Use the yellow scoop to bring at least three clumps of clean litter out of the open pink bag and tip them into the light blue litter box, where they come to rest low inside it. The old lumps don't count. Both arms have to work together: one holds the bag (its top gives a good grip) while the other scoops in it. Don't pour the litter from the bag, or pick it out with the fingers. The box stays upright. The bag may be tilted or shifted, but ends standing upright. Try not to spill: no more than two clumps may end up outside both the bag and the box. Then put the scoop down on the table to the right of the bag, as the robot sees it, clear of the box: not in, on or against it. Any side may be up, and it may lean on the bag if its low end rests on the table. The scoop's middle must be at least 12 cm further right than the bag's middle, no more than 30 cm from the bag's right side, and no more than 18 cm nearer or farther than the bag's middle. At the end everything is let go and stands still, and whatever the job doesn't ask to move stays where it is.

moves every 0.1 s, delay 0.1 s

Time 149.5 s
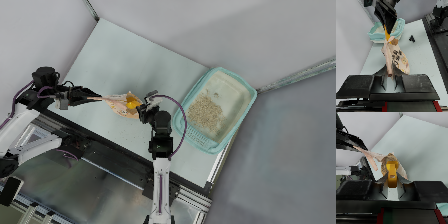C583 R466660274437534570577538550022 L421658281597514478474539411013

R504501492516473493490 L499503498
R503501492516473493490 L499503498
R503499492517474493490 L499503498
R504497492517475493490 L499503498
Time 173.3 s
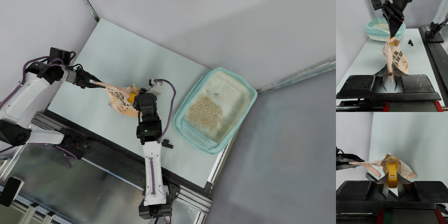C583 R462667286467560572581557489021 L423662298595511472471511405012

R513505499494494505490 L502499498
R518506500491492504490 L502499498
R516507505486489500490 L502499498
R509513506482487497490 L502499498
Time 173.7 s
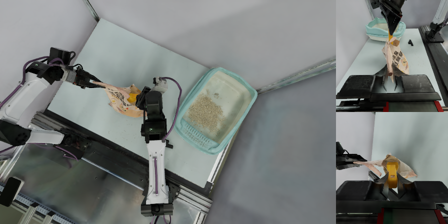C583 R466664288462560570578561491021 L423662298595511472471511405012

R501520502480487493490 L502499498
R497526494478488491490 L502499498
R496529486481491490490 L502499498
R496528483485493490490 L502499498
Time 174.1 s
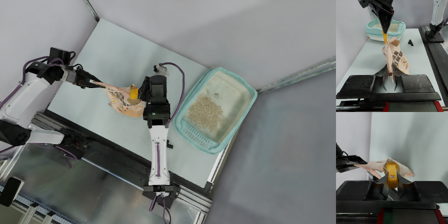C583 R467662294458568560581557492021 L423662298595511472471511405012

R495529480489496491490 L502499498
R495526484493498491490 L502499498
R497522488498501492490 L502499498
R500516488501504493490 L502499498
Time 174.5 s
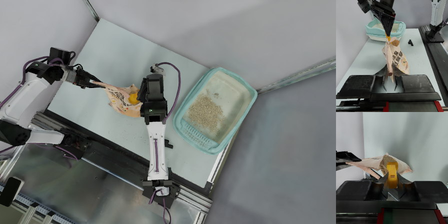C583 R466667290460576552585552489021 L423662298595511472471511405012

R501503491506506494490 L502499498
R500499493507508494490 L502499498
R498501495506509494490 L502499498
R496503496505510494490 L502499498
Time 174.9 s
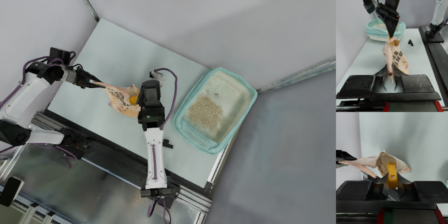C583 R466668287466575557586549487021 L423662298595511472471511405012

R495503496504510494490 L502499498
R495502497504510494490 L502499498
R497502497504511494490 L502499498
R498503496504511494490 L502499498
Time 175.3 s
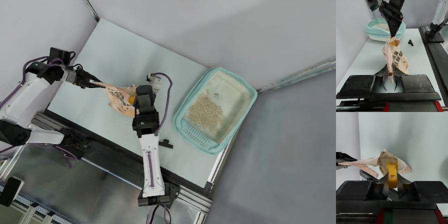C583 R463668285473574562587546482021 L423662298595511472471511405012

R499503496504511495490 L502499498
R500503497503511496490 L502499498
R501504498503511497490 L502499498
R501505499502511497490 L502499498
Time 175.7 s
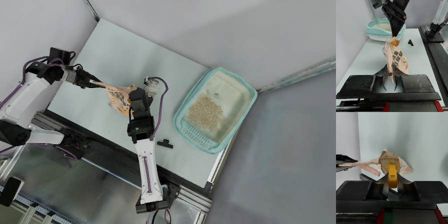C583 R462667284480573566587544477021 L423662298595511472471511405012

R502505498502511497490 L502499498
R502504498503511497490 L502499498
R502505498503511498490 L502499498
R503505498503512498490 L502499498
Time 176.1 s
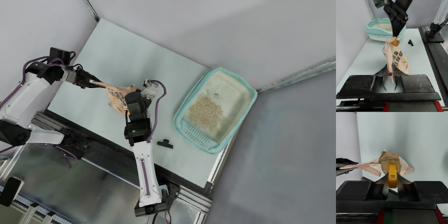C583 R461668283485572568585544471021 L423662298595511472471511405012

R503505499503512498490 L502499498
R503504499503512497490 L502499498
R503504500503510496490 L502499498
R503504501504508496490 L502499498
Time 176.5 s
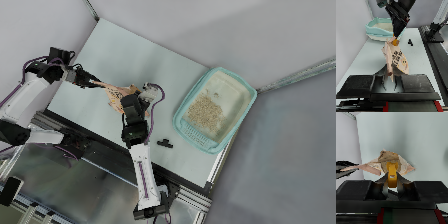C583 R460668282490571570582545465021 L423662298595511472471511405012

R504504502505505496490 L502499498
R506503502505503497490 L502499498
R509502502506502498490 L502499498
R511500501508501500490 L502499498
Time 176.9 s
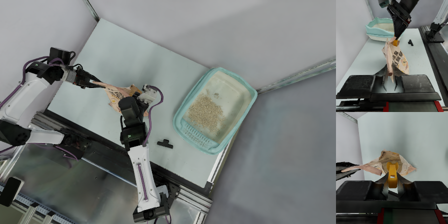C583 R459668282492570571581546464021 L423662298595511472471511405012

R513498501508500501490 L502499498
R512495501509498502490 L502499498
R512493503507498501490 L502499498
R509494504506497500490 L502499498
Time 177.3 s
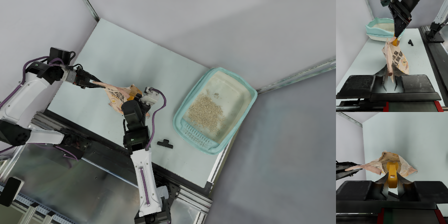C583 R461666281490564576579551467021 L423662298595511472471511405012

R506497503504497499490 L502499498
R504501502503498498490 L502499498
R505502501502499497490 L502499498
R505503501502499497490 L502499498
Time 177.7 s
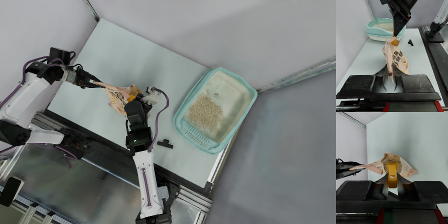C583 R461665282487563577579553470021 L423662298595511472471511405012

R506503501502499497490 L502499498
R506503501502499497490 L502499498
R505503500 L502499498
R505503501 L502499498
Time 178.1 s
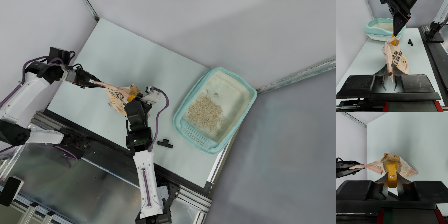C583 R461665282487562577580553472021 L423662298595511472471511405012

R503502501 L502499498
R503501501 L502499498
R503501501 L502499498
R503501501 L502499498
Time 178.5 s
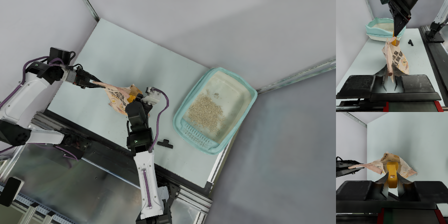C583 R462665282486561578581552473021 L423662298595511472471511405012

R503501501 L502499498
R503501501 L502499498
R502501501 L502499498
R502501501 L502499498
R502501501 L502499498
R502501501 L501499498
R502501501 L502499498
R503501502501498500490 L502499498
R504500503502494500490 L502499498
R506499504503488500490 L502499498
R506497505505482499490 L502499498
R505496505507478499490 L502499498
R501496506508475500490 L502499498
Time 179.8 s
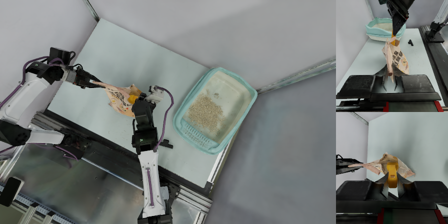C583 R465665283480560577582553480021 L423662298595511472471511405012

R497496506508473500490 L502499498
R495495506508471501490 L502499498
R493496507509470501490 L502499498
R493495506510469501490 L502499498
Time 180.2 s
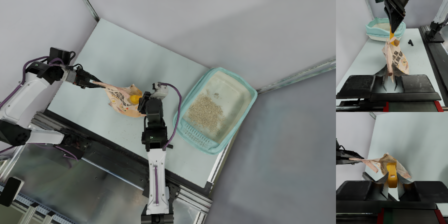C583 R469664284465555576584554500021 L423662298595511472471511405012

R494493504512469500490 L502499498
R494492503514468500490 L502499498
R495490503515469500490 L502499498
R496490503516469500490 L502499498
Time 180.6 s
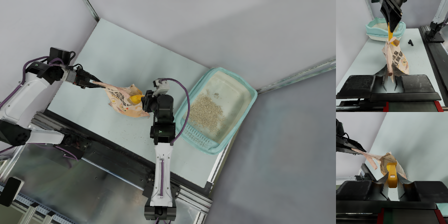C583 R470664286448548570582553524021 L423662298595511472471511405012

R497489502517470500490 L502499498
R497487502517471499490 L502499498
R497487500518473499490 L502499498
R498487500518474499490 L502499498
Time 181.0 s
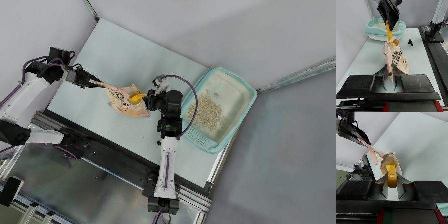C583 R472662287432540562573548549021 L423662298595511472471511405012

R498487499518475498490 L502499498
R499486499517476498490 L502499498
R499485499516477497490 L502499498
R499486497515478497490 L502499498
